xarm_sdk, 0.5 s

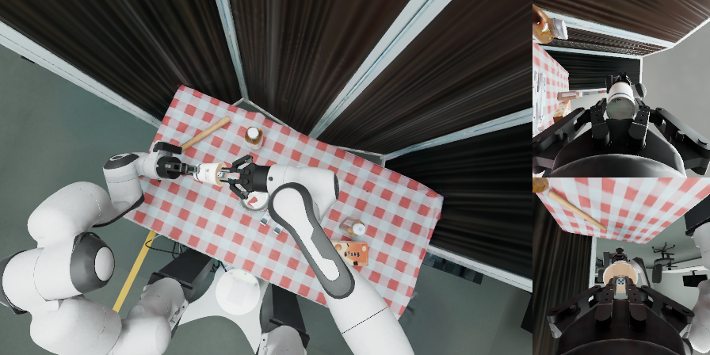R 529 167 312, -23 88 -41, -97 -26 0, 17. L 513 249 269, 23 -88 40, -9 39 92, 55. Camera 531 37 1143, 4 2 -100, 37 -93 0
right.set_servo_cartesian([529.2, 167.1, 311.5, 179.7, 65.6, -75.5])
right.set_gripper_position(165)
left.set_servo_cartesian([513.3, 248.6, 269.2, 66.2, 0.7, 14.5])
left.set_gripper_position(549)

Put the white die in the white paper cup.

right.set_servo_cartesian([525.7, 182.2, 304.1, 179.6, 65.8, -75.7])
right.set_gripper_position(315)
left.set_servo_cartesian([513.3, 248.6, 269.3, 66.3, 0.7, 14.5])
